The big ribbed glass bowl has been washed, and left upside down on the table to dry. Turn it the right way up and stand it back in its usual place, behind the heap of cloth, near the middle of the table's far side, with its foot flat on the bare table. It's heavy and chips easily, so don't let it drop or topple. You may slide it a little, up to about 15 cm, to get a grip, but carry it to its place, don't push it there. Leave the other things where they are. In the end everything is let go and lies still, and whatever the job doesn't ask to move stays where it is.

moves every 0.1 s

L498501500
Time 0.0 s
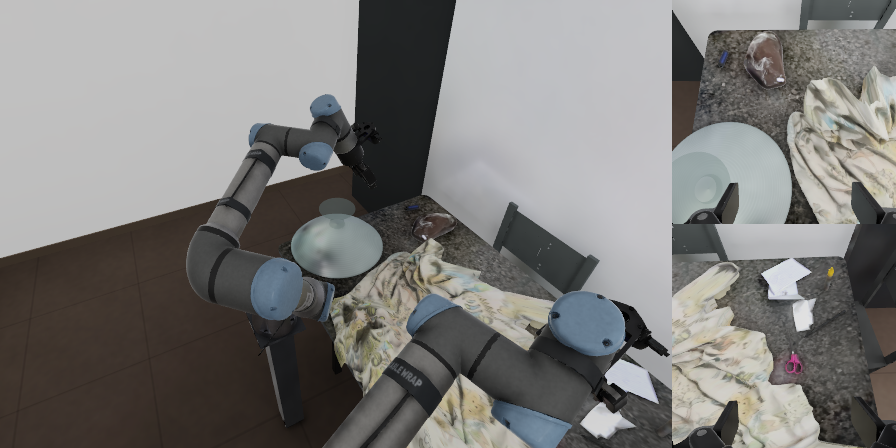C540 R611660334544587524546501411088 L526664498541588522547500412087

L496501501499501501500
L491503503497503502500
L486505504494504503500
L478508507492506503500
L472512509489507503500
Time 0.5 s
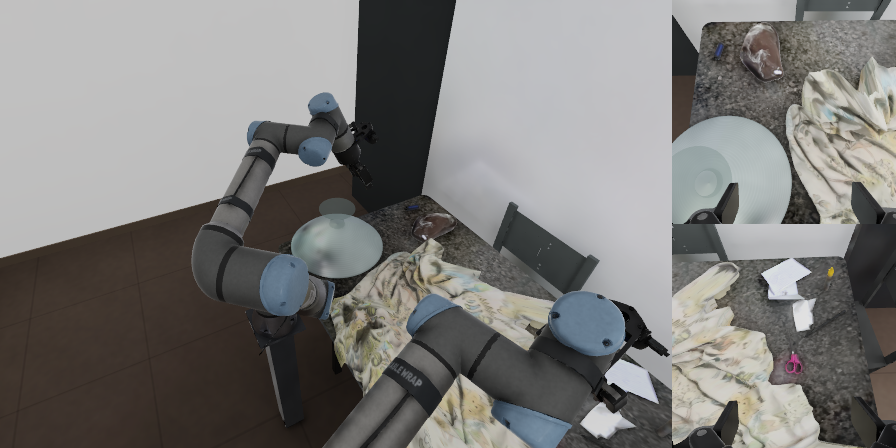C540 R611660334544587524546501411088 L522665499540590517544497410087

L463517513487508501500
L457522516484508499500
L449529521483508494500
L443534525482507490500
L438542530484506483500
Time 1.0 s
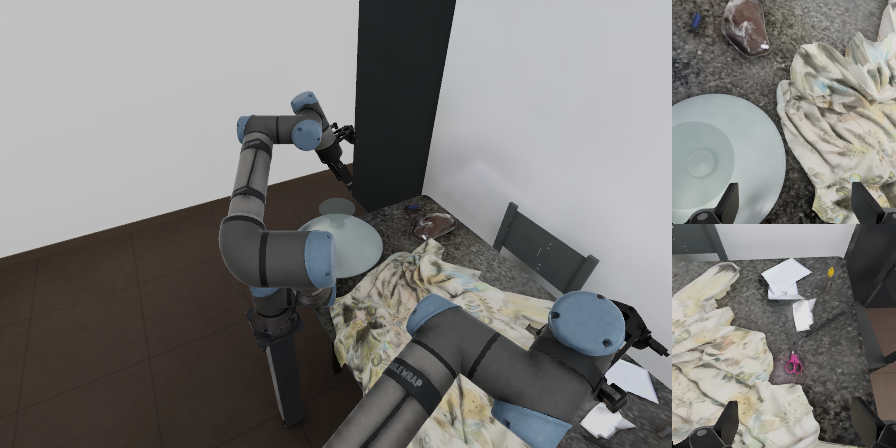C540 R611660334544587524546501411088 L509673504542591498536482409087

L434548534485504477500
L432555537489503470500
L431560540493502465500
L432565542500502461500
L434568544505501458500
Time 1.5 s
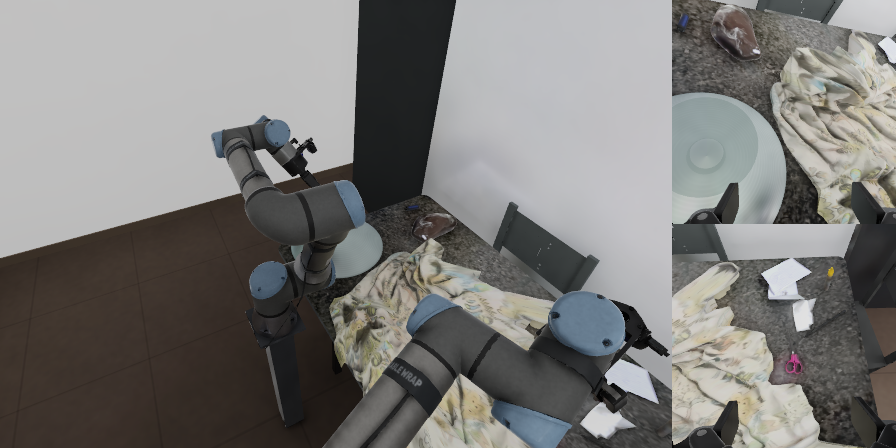C540 R611660334544587524546501411088 L489690516567573486523462410087

L440570544511501456500
L446571543515501456500
L456569540519500457500
L464568537521500459500
L476563532522499462500
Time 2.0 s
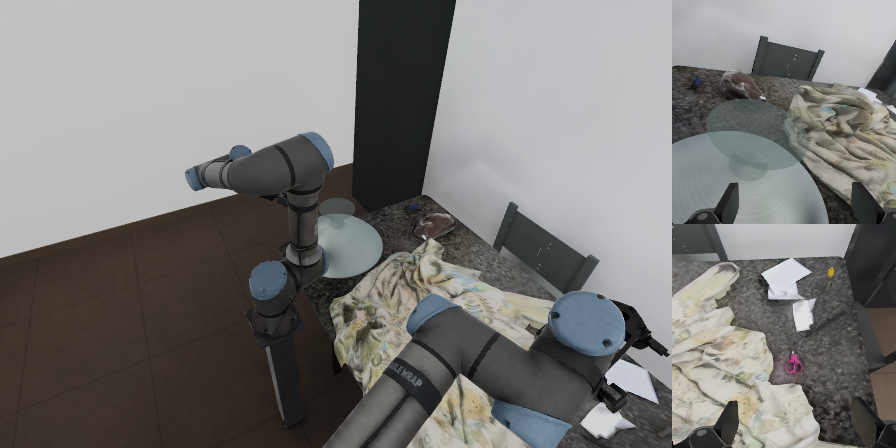C540 R611660334544587524546501411088 L473711529592538493505470405087

L484559528522498464500
L495552523521497468500
L502547519519497471500
L509539514517497476500
L514533510514498480500
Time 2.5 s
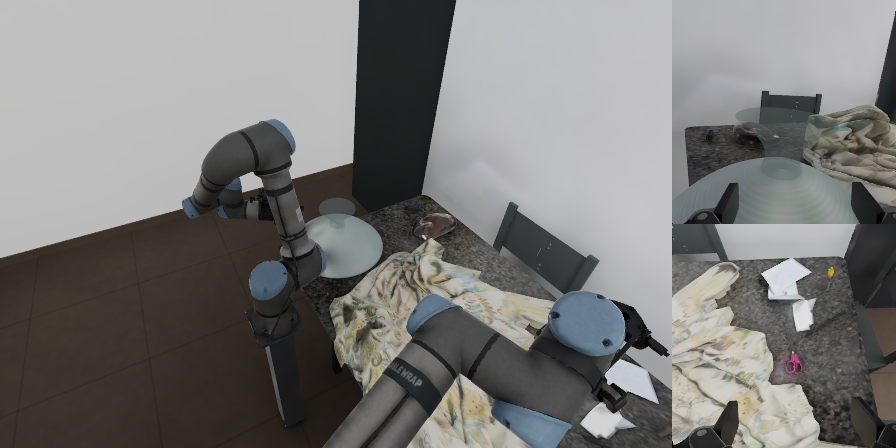C540 R611660334544587524546501411088 L472727536600506499500490400087

L516526507512499484500
L517521505509499487500
L515515503506500491500
L512511502504501494500
L508507501502501497500
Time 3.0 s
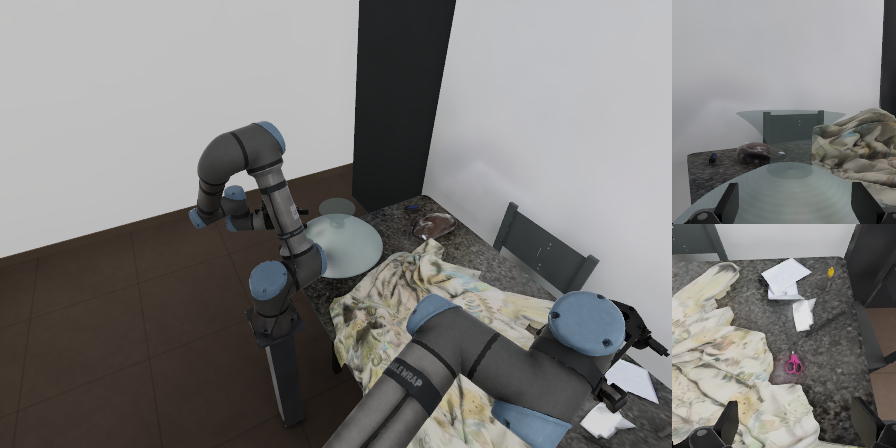C540 R611660334544587524546501411088 L476733537600494500500499400087

L505504501
L502502501
hold
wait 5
L506500499
L511501499
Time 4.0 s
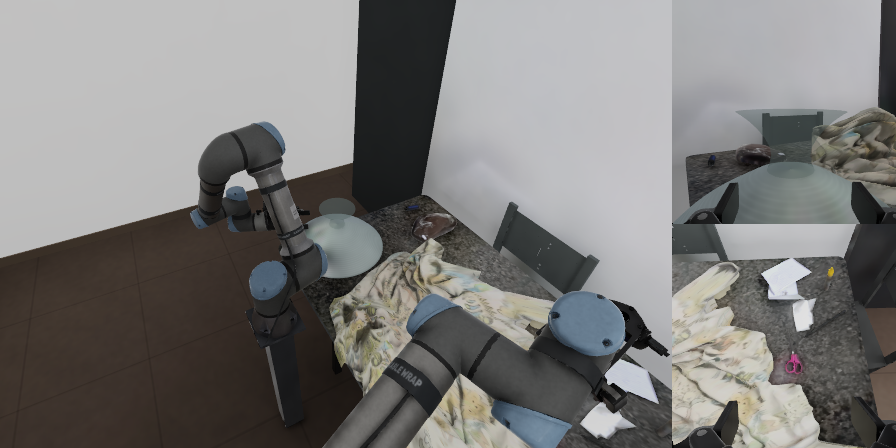C540 R611660334544587524546501411088 L477734537600493499499500400087

L525502499
L538502499
L551502499
L561502498
L564501498
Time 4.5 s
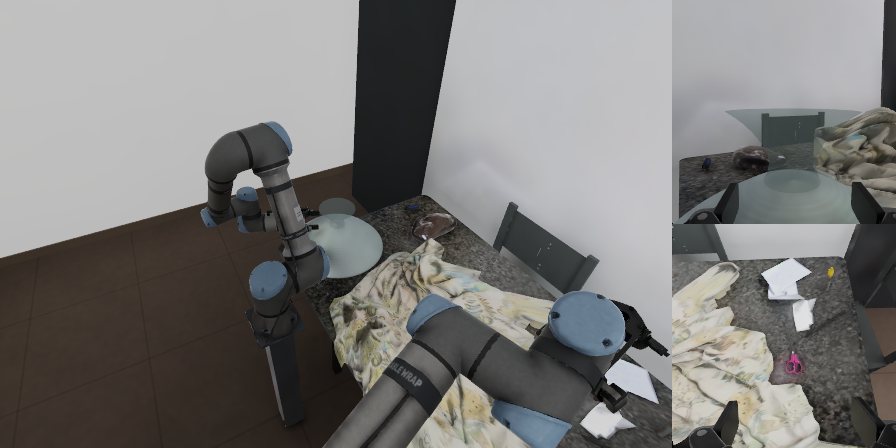C540 R611660334544587524546501411088 L489734537600493499499499400087

L564501498
L554500498
L543500499
L529499499500500500460
L517499499501500500460
